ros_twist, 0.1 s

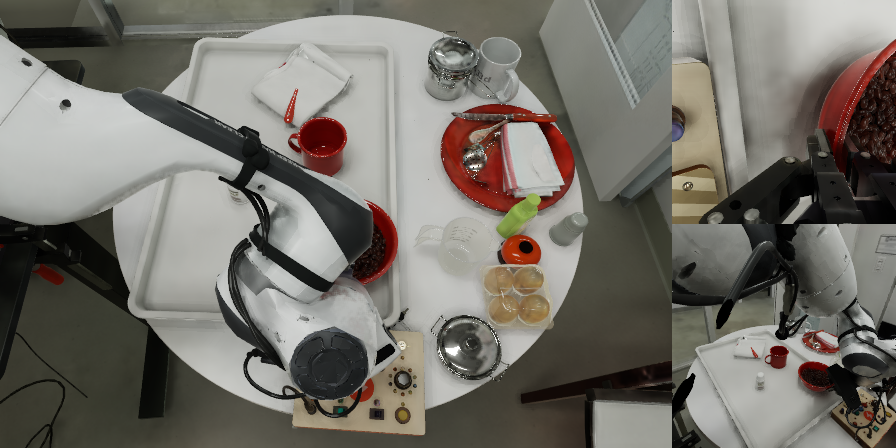R 670 -194 47, 9 52 -85, 15 83 53, 7. Camera 643 -440 741, 2 45 -89, 100 -7 -1

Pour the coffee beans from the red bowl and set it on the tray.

twist: {linear: {x: -0.009, y: 0.064, z: 0.142}, angular: {x: -0.37, y: 0.01, z: 0.08}}
gripper: {position: 0.000}
